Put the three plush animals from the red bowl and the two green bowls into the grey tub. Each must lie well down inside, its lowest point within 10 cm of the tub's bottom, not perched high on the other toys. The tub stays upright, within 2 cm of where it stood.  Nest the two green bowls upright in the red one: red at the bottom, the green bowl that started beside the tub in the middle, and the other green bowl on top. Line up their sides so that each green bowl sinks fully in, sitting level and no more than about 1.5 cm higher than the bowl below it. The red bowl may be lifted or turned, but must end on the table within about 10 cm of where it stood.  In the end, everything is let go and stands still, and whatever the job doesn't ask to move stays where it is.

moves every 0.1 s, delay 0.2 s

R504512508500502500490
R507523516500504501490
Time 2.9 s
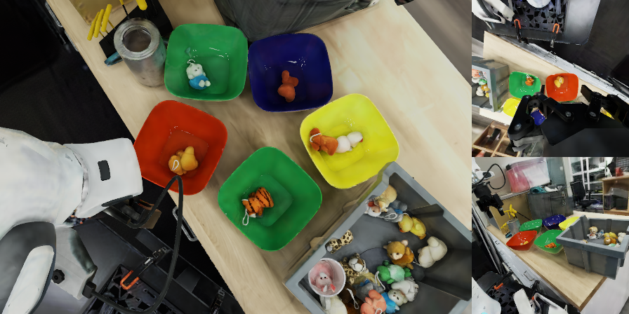C579 R458643263509600501414507550088e418552149

R511534524500508502493
R513541528500511502500
R514540528499512502500
R514539529499514503500
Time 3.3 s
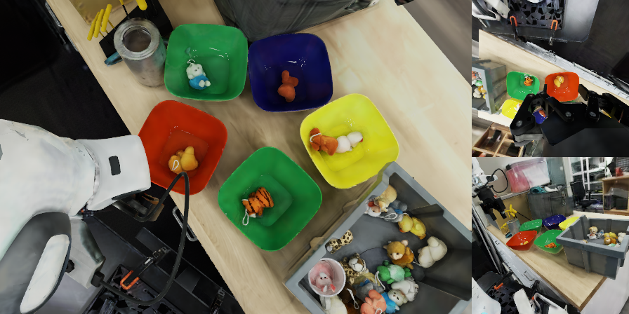C579 R459649266508600502415506553078e420550154

R514538531500514503500
R513533532500514502500
R514534533500514502500
R514535534499514502500
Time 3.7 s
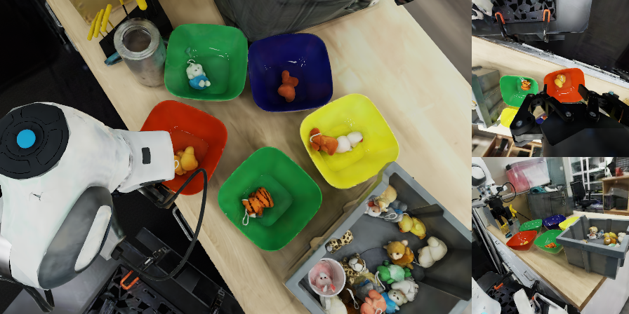C579 R463661272505600501422503563078e426546168

R514533532499513502500
R514535531499512502500
R512534528500512502500
R511531525500511502500
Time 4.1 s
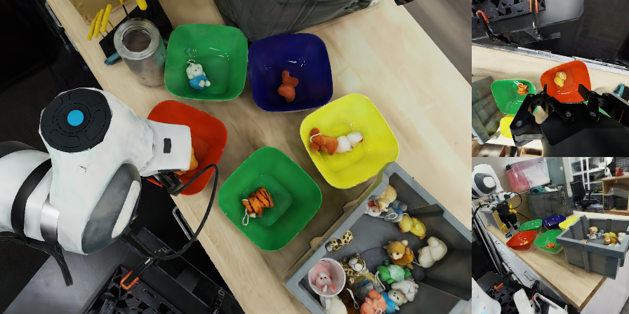C579 R465671280503600500431502572078e433545181

R509526522500509502500
R508517517500506501500
R507514514500505500500
R506511511500504499500
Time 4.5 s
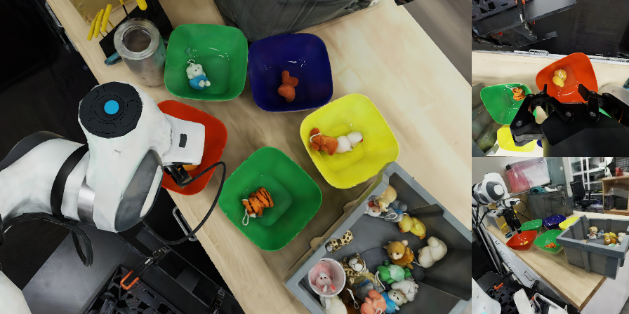C579 R468680285500600500438500579078e441546192

R505510509501503499500
R505510508
R505509508
R506509507
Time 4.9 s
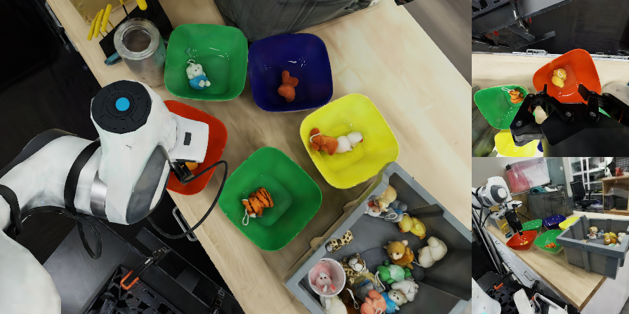C579 R468684287499600500441500580078e444547196

R506509507500502499500
R505507507
R505505507
R505502506
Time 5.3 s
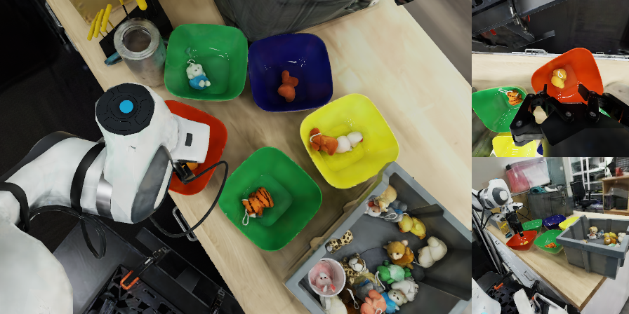C579 R468687287499600500441500581078e446548198

R506500506
R506499505
R506499505
R504499504
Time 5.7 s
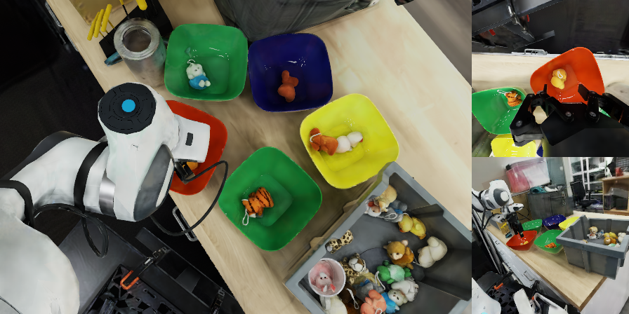C579 R468688287499600500441500581078e447548199

R502500503
hold
hold
hold
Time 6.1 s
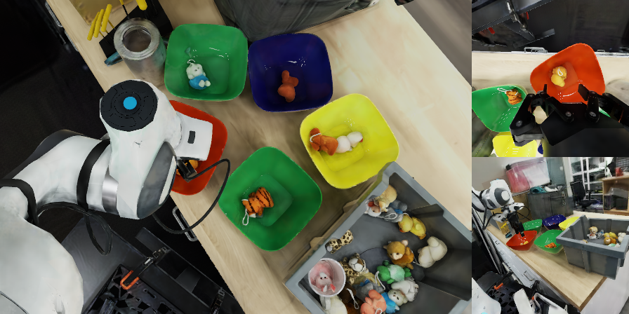C579 R470688289500600500442500582078e447549200

hold
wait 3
R501512500
R501523501
R500536502
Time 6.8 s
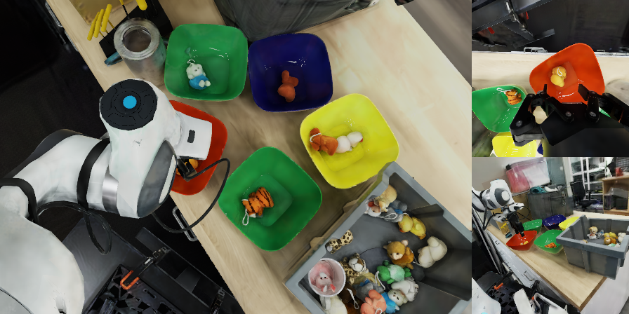C579 R469688289500600500442500582078e448549200

R500544502
R500544501
R501541501
R501535501
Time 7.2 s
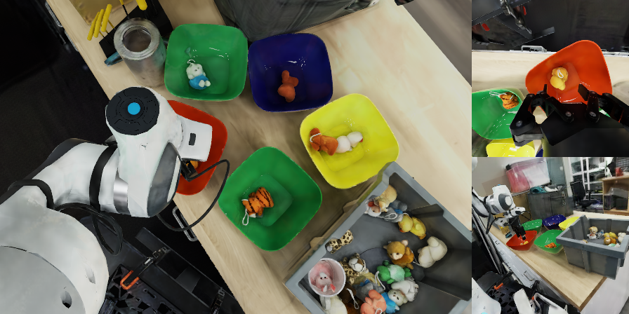C579 R469697289501600500442500581078e452551205

R500531502
R499526502
R499522502
R499514502
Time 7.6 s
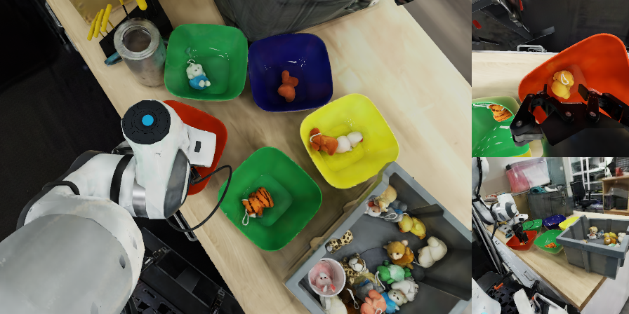C579 R470707289499600500442499582078e458556212

R500508502
R501503501
hold
hold
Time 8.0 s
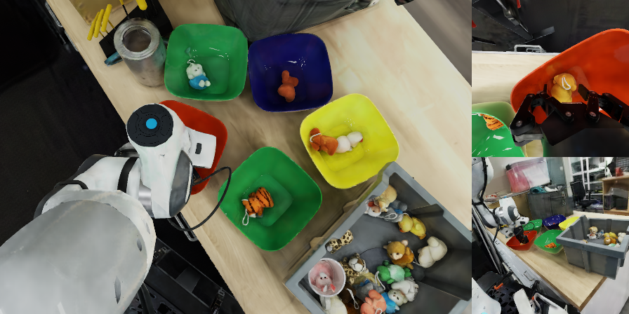C579 R469712289499600500442499582078e460558216

hold
R500500500500500499460
R500500500500500499460
R500499500500500500460
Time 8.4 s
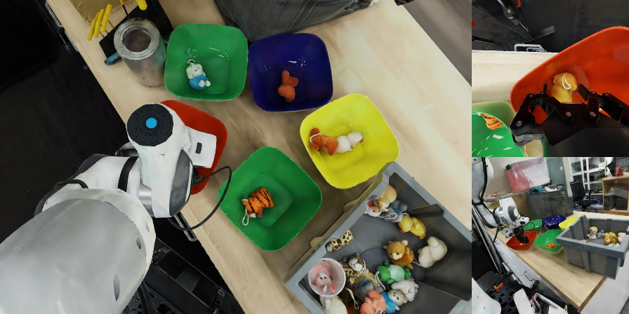C579 R470712289499600500442500582078e459558216

R500499499500500500460
R501499499500500500460
R501499499500500500460
R500499499500500500460
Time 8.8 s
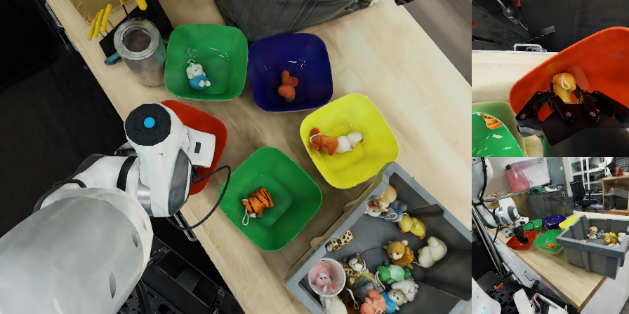C579 R469712290500600500442500582052e459558217

R500499499500500500460
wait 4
R500485499
R500471499
R500452498
R499439495
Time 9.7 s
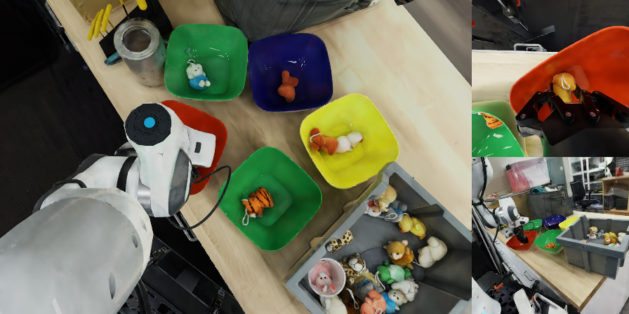C579 R470712290500600500442500582052e459558217

R503431490
R507428485
R514432479
R519436475
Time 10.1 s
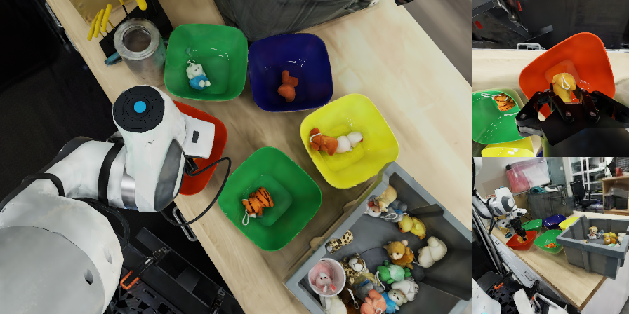C579 R471696292501600502444499583051e452552207

R525441472
R528445470
R527452472498498502490
R525457475499498502490
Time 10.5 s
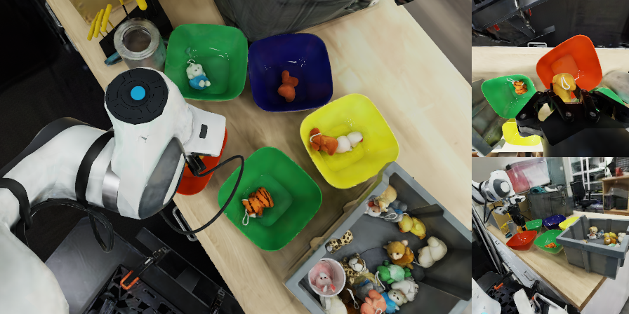C579 R478676288502600501444500583051e444547193

R514472483499498503490
R505484490499498503490
R498494495499498504490
R496499497498498504490
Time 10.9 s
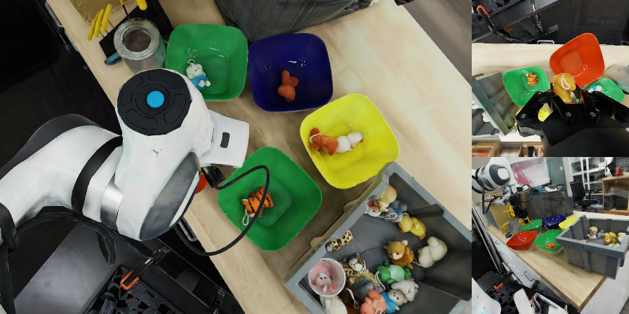C579 R485665283503600501444501583051e439545185

R496500497498498504490
R496500498499498503490
R498499499499499503490
hold
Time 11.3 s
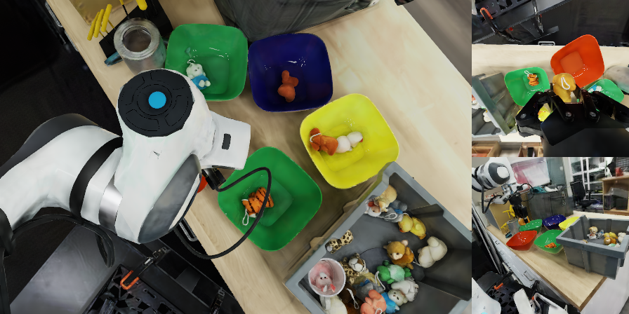C579 R485664281502600501443501582051e438545184

hold
hold
hold
hold
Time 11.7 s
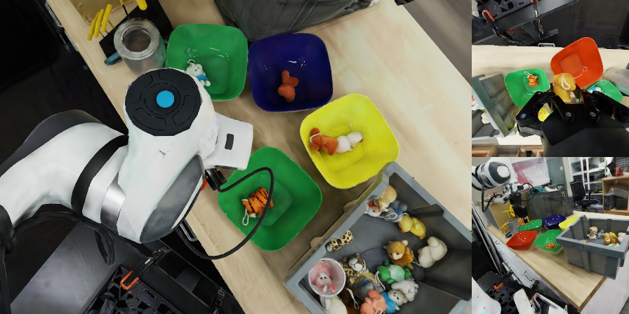C579 R485663281500600500443500582051e438545184

hold
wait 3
R514500495
R527498488
R526498489
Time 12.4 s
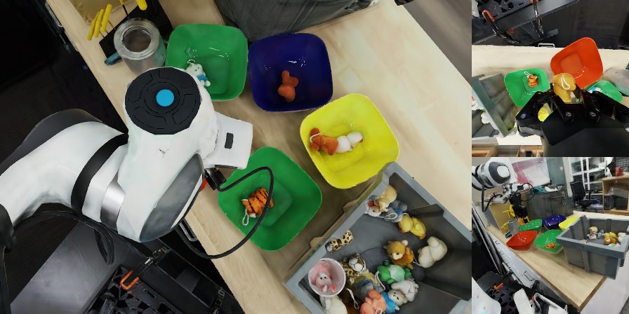C579 R485664281500600500443500582051e438545184

R533497486
R536496484501499500490
R538495483
R542495481501499501490
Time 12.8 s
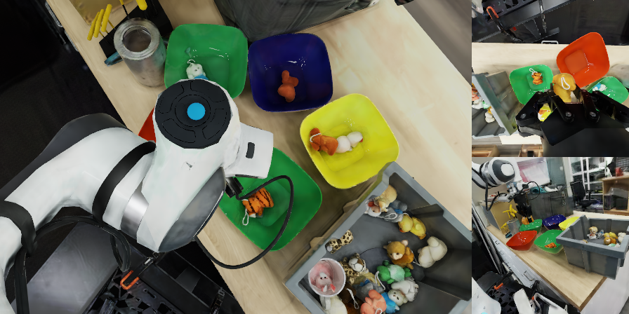C579 R493663277499600500443499582051e439545184

R543495480
R541496481
R541496482501499501490
R541496482
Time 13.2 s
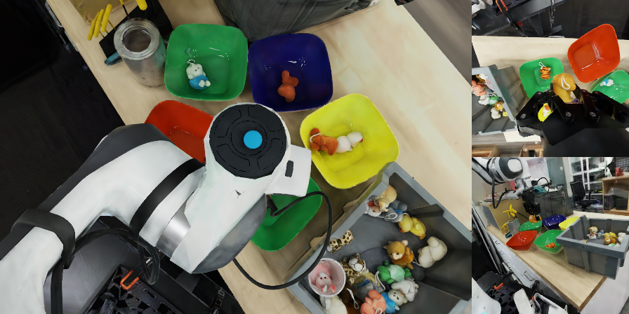C579 R504662272499600501443498582051e441545183

R540496483501499502490
R541496483
R543496483502499502490
R541497484
